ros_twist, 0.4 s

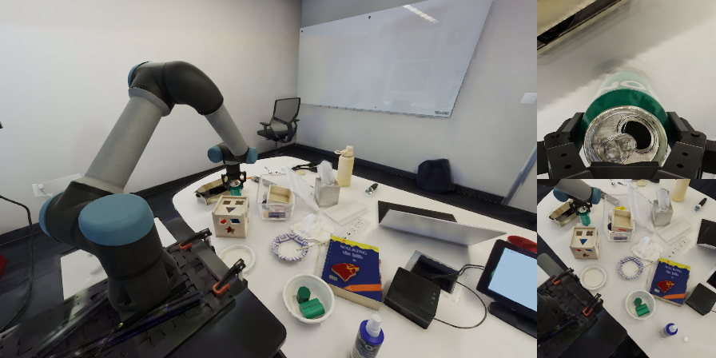R 561 392 98, 1 0 -100, 88 -48 1, 62. Camera -24 -466 663, 63 63 -45, 70 -71 -2

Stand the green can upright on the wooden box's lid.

twist: {linear: {x: -0.001, y: -0.001, z: 0.052}, angular: {x: 0.00, y: 0.00, z: 0.00}}
gripper: {position: 0.062}
